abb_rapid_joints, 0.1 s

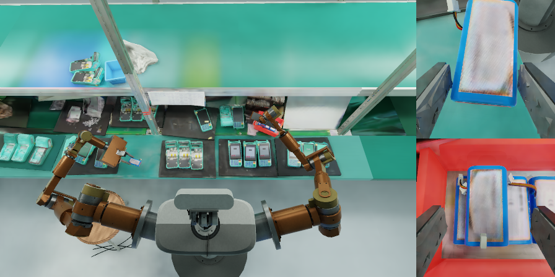R joints 144 -70 -117 -83 18 101 62, 635 -349 104, 51 -26 -82, -46 -89 0, 46. L joints 74 53 -81 -95 -92 90 75, 363 453 102, -17 -64 -75, -97 24 1, 36. Camera -137 -21 1327, 46 2 -89, 1 -100 -1
T_ROB_R: MoveAbsJ [144.1,-69.6,-117.2,-82.9,18.3,101.0,61.7], vmax, fine, tool0;
T_ROB_R: g_MoveTo 46.2;
T_ROB_L: MoveAbsJ [73.8,53.0,-81.2,-94.6,-91.8,90.1,75.5], vmax, fine, tool0;
T_ROB_L: g_MoveTo 35.9;

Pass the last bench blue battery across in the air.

T_ROB_R: MoveAbsJ [144.2,-69.5,-117.3,-82.9,18.6,101.1,61.3], vmax, fine, tool0;
T_ROB_R: g_MoveTo 45.5;
T_ROB_L: MoveAbsJ [74.2,53.2,-81.5,-94.9,-91.8,89.6,75.5], vmax, fine, tool0;
T_ROB_L: g_MoveTo 26.9;
